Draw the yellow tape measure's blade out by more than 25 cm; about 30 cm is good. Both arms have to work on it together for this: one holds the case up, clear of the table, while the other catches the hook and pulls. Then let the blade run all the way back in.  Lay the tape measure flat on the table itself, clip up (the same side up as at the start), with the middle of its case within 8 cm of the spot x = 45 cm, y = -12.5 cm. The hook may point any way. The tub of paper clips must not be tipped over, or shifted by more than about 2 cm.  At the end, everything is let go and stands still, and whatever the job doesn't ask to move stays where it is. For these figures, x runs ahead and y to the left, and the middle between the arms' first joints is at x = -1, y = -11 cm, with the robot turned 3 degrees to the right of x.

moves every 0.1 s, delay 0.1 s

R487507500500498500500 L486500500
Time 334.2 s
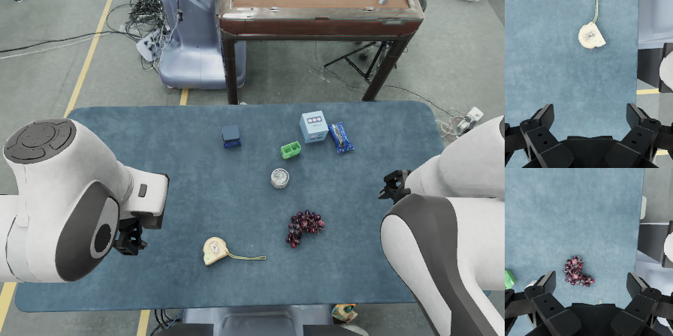C566 R572643282501600502499502400085e568561163 L446648282499600495497495400085e445560167

R474513500500496500500 L472500500
R456522501500493500500 L454500500
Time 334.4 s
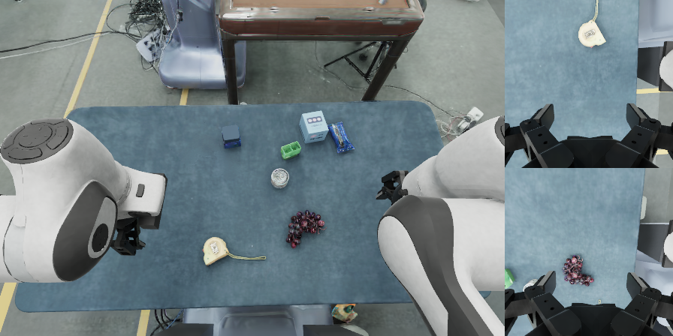C566 R569644282501600501502501400085e569561163 L443648282498600495497495400085e445560167

R451526501500492500500 L449500500
R447528502500492501500 L455499500
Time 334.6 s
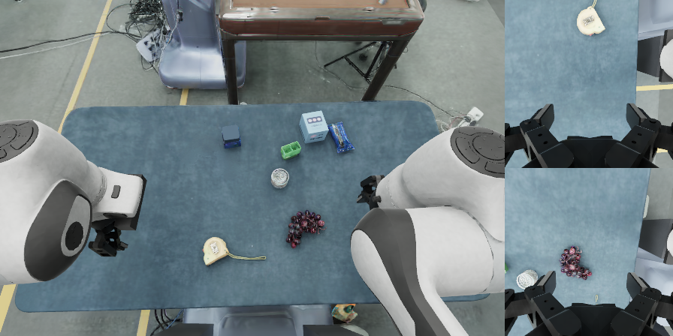C566 R560649281501600501507501400085e570561164 L433648281499600495497495400085e445560167

R446528501500492501500 L463500501
R445527502500491500500 L482500502
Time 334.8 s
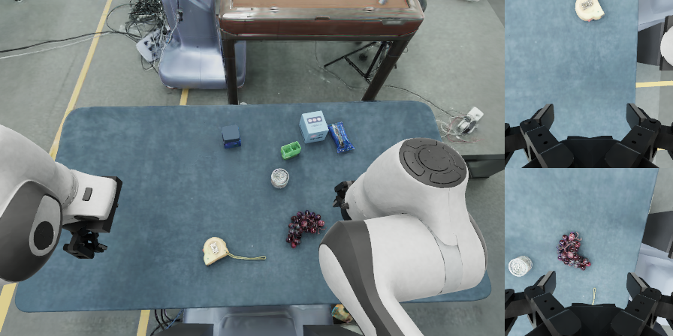C566 R546656281500600501515501401085e570559168 L422648280499600496497496400085e445560168

R445528501500491500500 L494501502
R445528502500492500500
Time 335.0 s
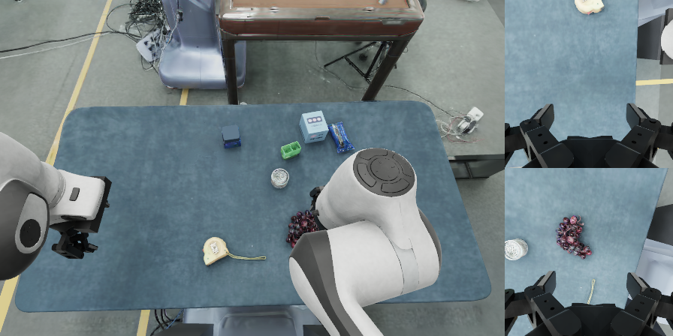C566 R538660281501600501521501402085e570557172 L421648281499600496497496400085e445560168

R446528502499492501500
R445527502499492500500
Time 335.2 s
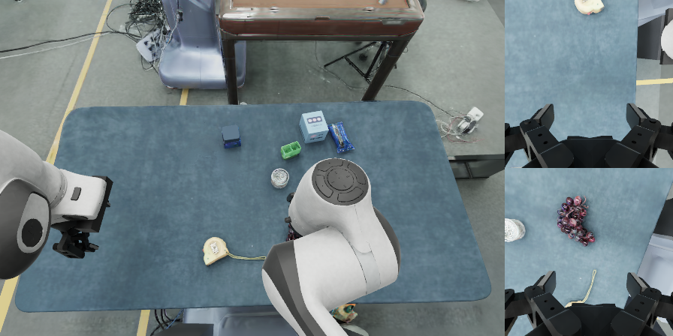C566 R527666280501600501527501404085e569555179 L421648281499600496496496400085e445560169

R445527502500492501500
R445527502500491500500
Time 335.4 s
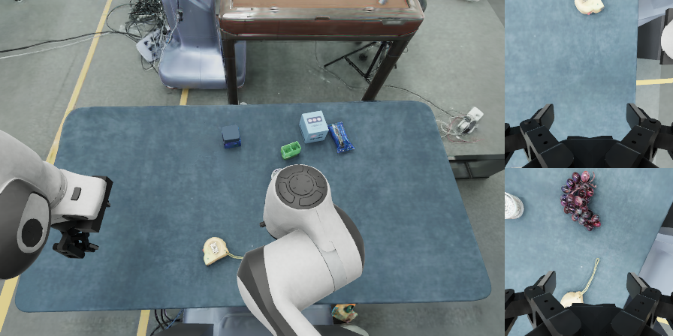C566 R515671280500600501533500406085e566554187 L421648281499600496497495400085e445560169

R446528502500491500500
R447531503500493500500
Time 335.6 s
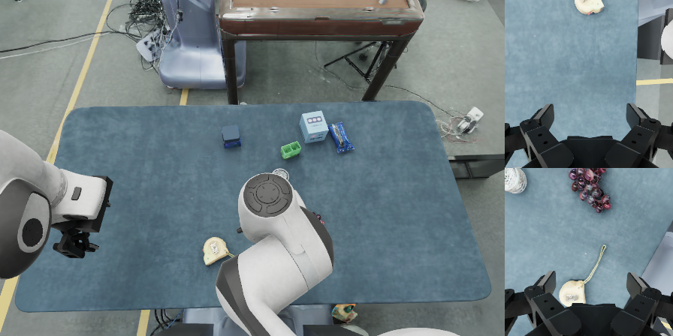C566 R504677279500600501540501408085e562553196 L421648281499600495497495400085e445560169

R449533503500494500500
R454537502500495499500
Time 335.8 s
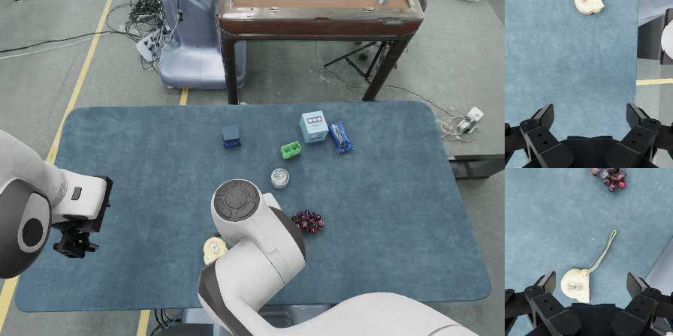C566 R493683279499600500545501410085e558554207 L421648281499600495497495400085e445560169

R456539503500497500500
R467536503
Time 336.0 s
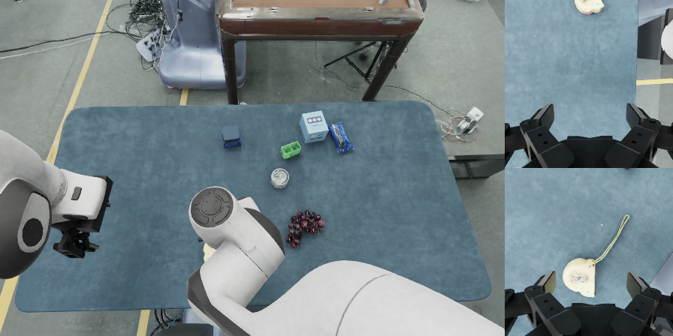C566 R484691278500600500548500412085e554557218 L421648281499600495497495400085e445560169

R476531502
R489514502
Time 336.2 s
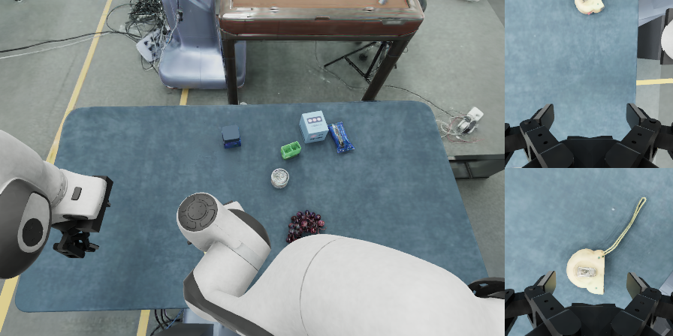C566 R477699278499600500548500412085e550560227 L421648281499600495497495400085e445560169

R495503502
R501498502
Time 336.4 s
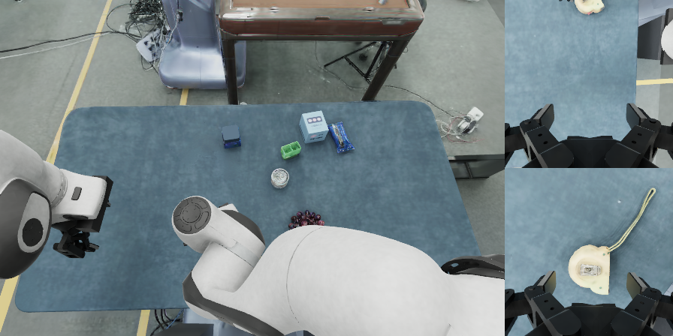C566 R475701278499600500548500412085e548562230 L421648281499600495497495400085e445560169

hold
hold
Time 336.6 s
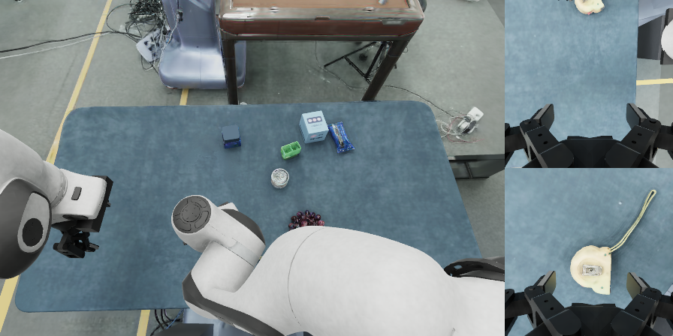C566 R475700279499600501548501412085e548562230 L421648281499600495497495400085e445560169

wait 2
R499511500
R497521500
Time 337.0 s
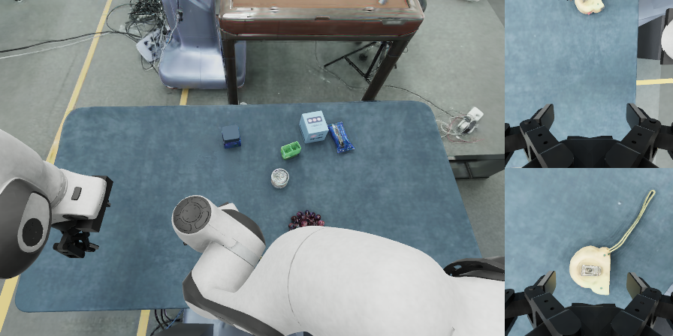C566 R476701279500600500548500412085e548562230 L421648281499600495497495400085e445560169

R496526501
R497521502
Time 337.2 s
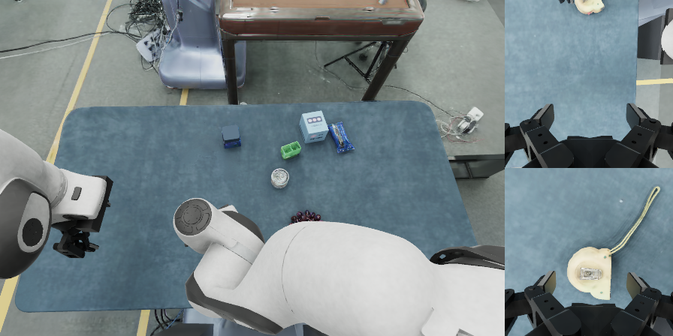C566 R475706278500600500548500412085e546564233 L421648281499600495497495400085e445560169

R499513502
R499510500
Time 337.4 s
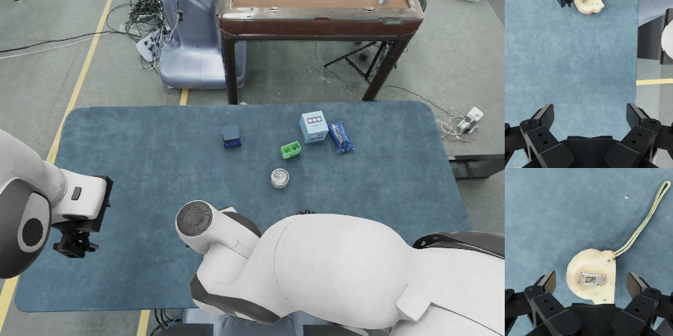C566 R475710279500600500548500412085e545566236 L421648281499600495497495400085e445560169

R499510500
R499509501
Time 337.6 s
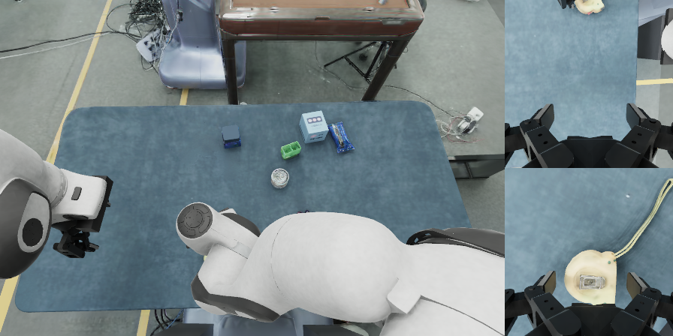C566 R475712278500600500548500412085e544567237 L421648281499600495497495400085e445560169

R499507501
R499506500
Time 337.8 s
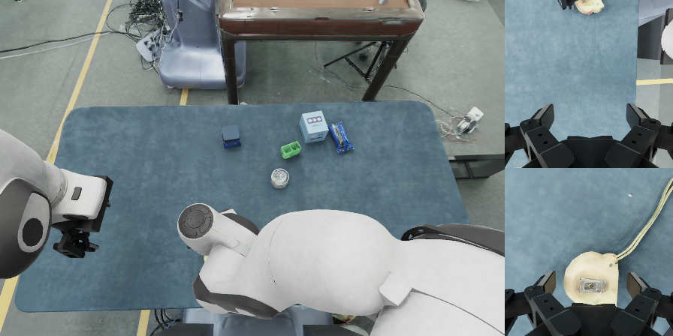C566 R475714278500600500548500412085e543568239 L421648281499600495497495400085e445560169

R499506501
R500507501
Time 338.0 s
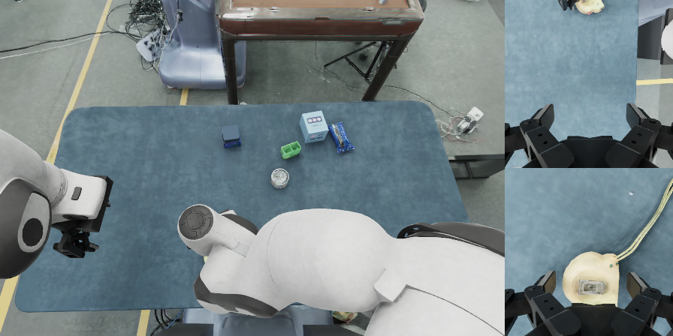C566 R475715278500600500548500412085e543569239 L421648281499600495497495400085e445560169

R499505501
R499502500
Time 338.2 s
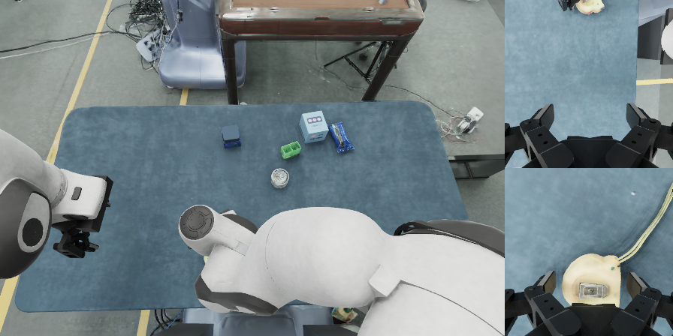C566 R475716278500600500548500412085e542569240 L421648281499600495497495400085e445560169

hold
R500500501500500500460
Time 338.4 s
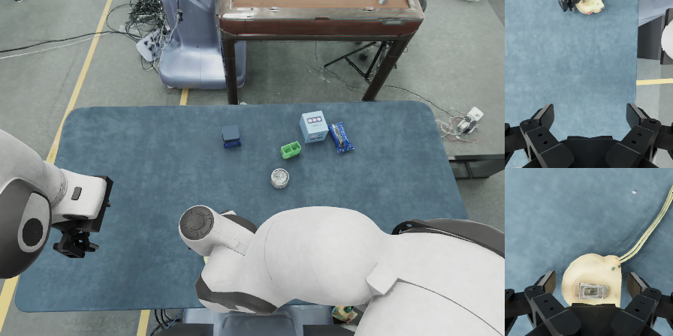C566 R475717278499600500548500412085e542570240 L421648281499600495497495400085e445560169

R500500501500500500460
R500500500500500500460
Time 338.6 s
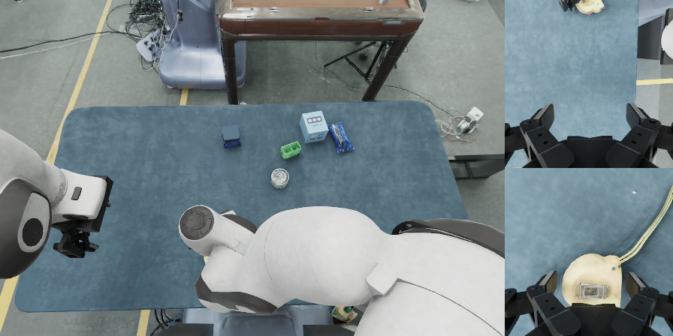C566 R475717279499600500548500412078e542570240 L421648281499600495497495400085e445560169

R500500500500500500460
R500500500500500500460
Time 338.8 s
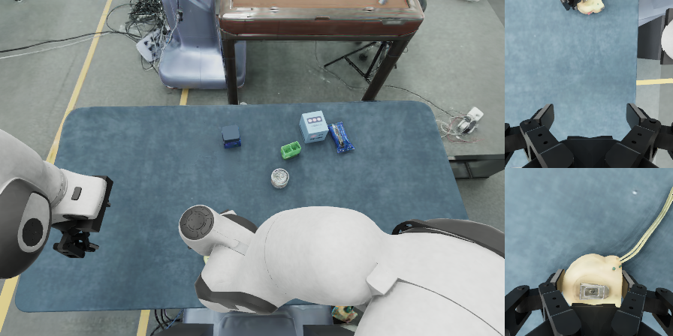C566 R475717279499600500548500412063e542570240 L421648281499600495497495400085e445560169

R500500500500500500460
R500500500500500500460
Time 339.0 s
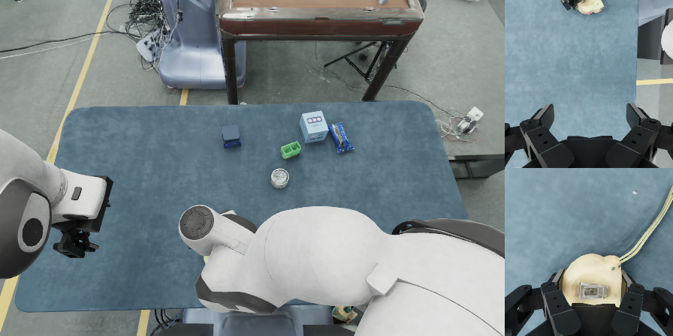C566 R475716279499600500548500412061e542570240 L421648281499600495497495400085e445560169

R500500500500500500460
hold
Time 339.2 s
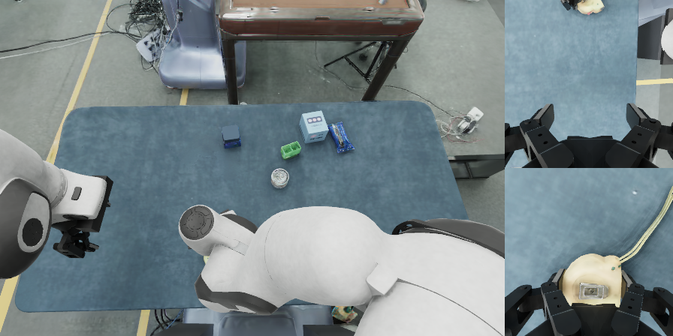C566 R475716279499600500548500412061e542570240 L421648281499600495497495400085e445560169

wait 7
R500486500
R500471500
R501450500
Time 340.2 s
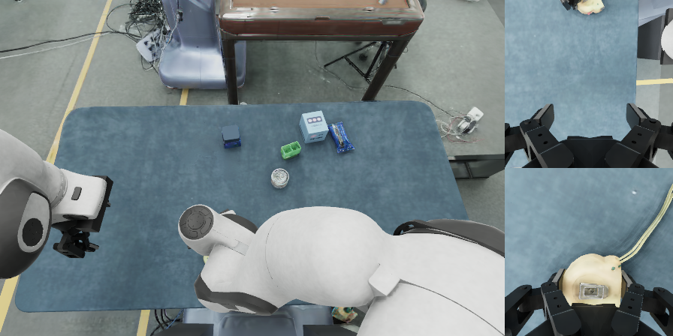C566 R474714279499600500548501412061e543568239 L421648281499600495497495400085e445560169

R501442498
R502440499499501500490
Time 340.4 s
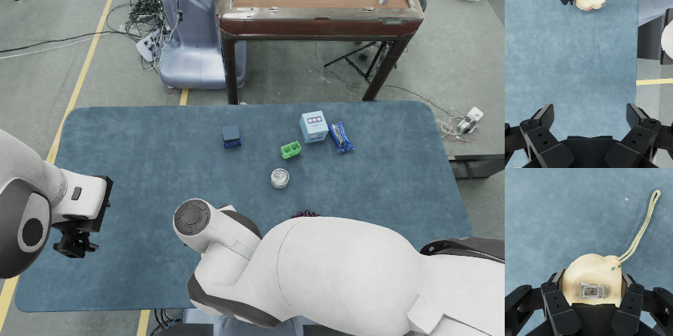C566 R474703279500600501548501412061e547564232 L421648281499600495497495400085e445560169

R503440501498503500490
R513452512492514499490 L512501506502496495500
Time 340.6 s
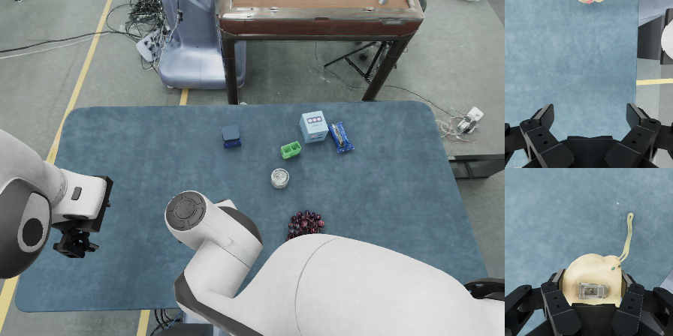C566 R475691279500600501546501411061e550559224 L421648281499600495497495400085e445560169

R521464521487524499490 L524501512503493490500
R526482531484527501490 L539503521505490485460
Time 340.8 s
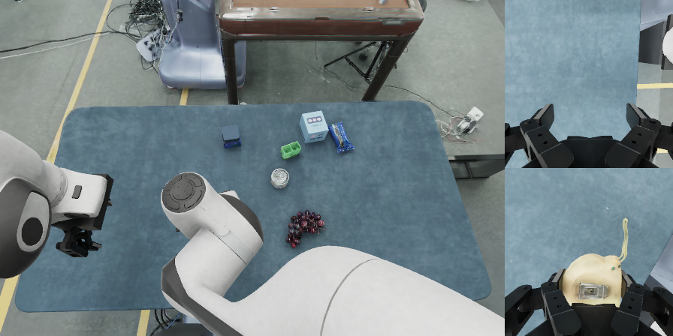C566 R478682282501600495534495406061e553557219 L424648282503600497500497400085e445559169

R524489532485528502490 L546504525506487483460
R521492526485528503490 L551504527508486481460
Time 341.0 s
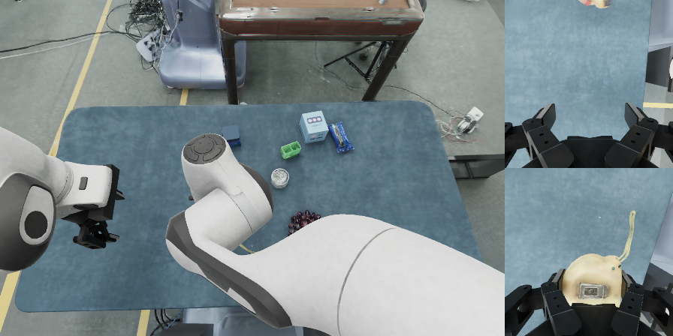C566 R484679289498599484513484402061e555558223 L432649287514599502509501400077e443559171

R521490526485528503490 L552504526508486480460
R523491529485528505490 L552504527508486479460
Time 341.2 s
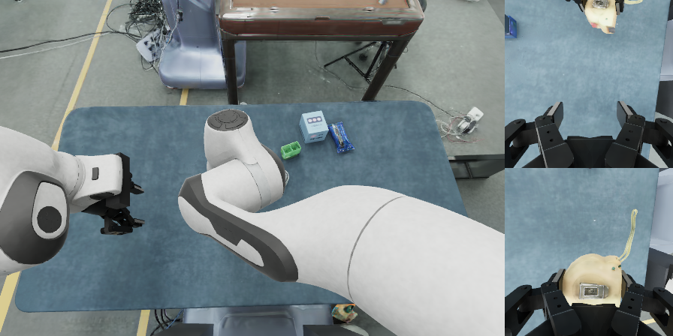C566 R488677295493596474493474404061e556559227 L442649293527596510519505402059e441558172

R523493529486528506490 L552505528508485480466
R521494529487528507490 L552505528508485480475
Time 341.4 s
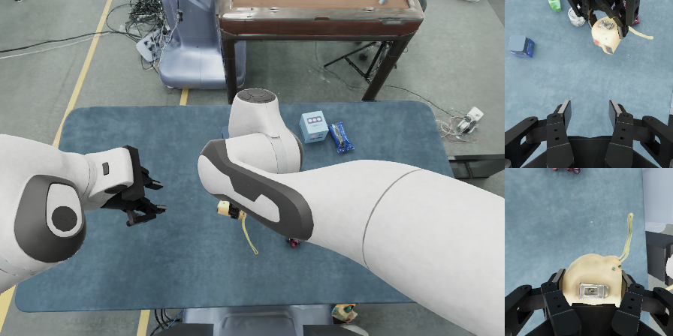C566 R494676301484593467473463411061e558561232 L453650299539590519530507405041e438558174

R521493527487528507490 L552504527508485480484
R520493528487527509490 L551506528507487481493
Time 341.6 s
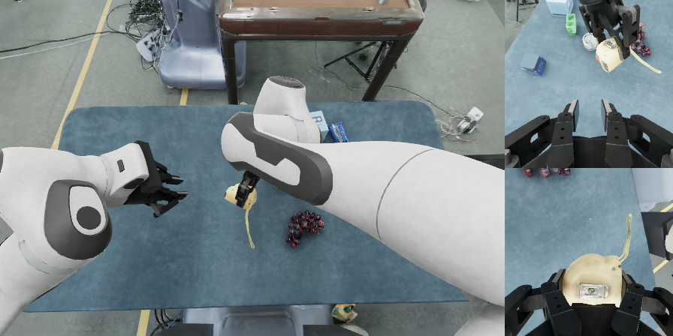C566 R498675307473589463457454422061e560562236 L464651305549583529542507409024e436557177

R520495529488526509490 L549510529507487483500
R515496523491522508490 L545516529506490487500
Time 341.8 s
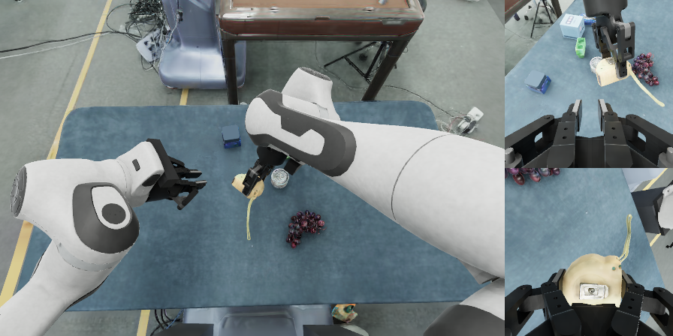C566 R503675314460583461445445437061e563564239 L474652311556574537551505414021e433556184

R511496518493518506490 L541520528505492490500
R502495508497509504490 L531521524503496494500
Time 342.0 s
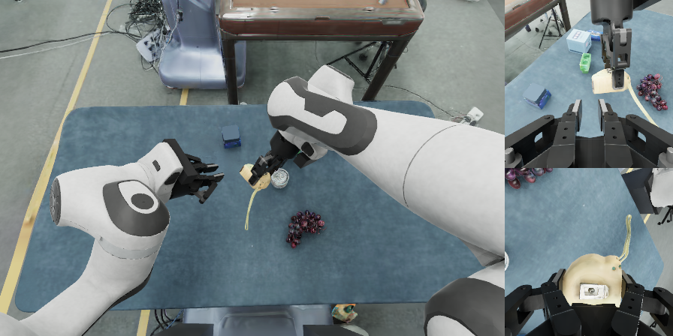C566 R507674319451579463439438450061e565565242 L483655316559568544557503418021e433554194

R499497503 L523519521502498498500
R496497500 L509510511
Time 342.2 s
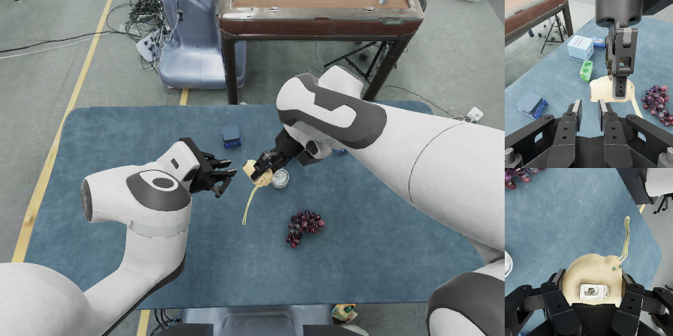C566 R508674320448577464438436454061e566565242 L490660321560565546558503419021e438553204

R497497500 L502502504
R499498501 L497498499
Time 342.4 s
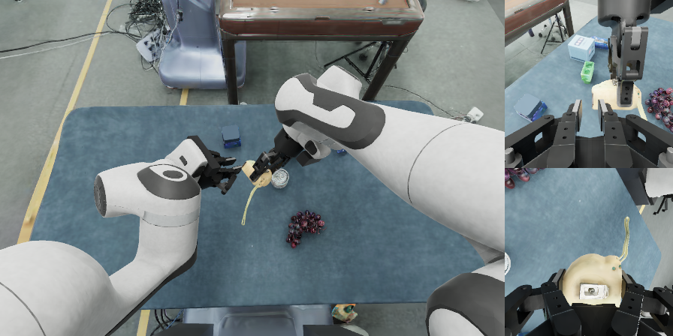C566 R507674320448577464438436454061e566565242 L492662324560565546559503419021e441553207

R499498501 L497499498
R499498500 L498500498
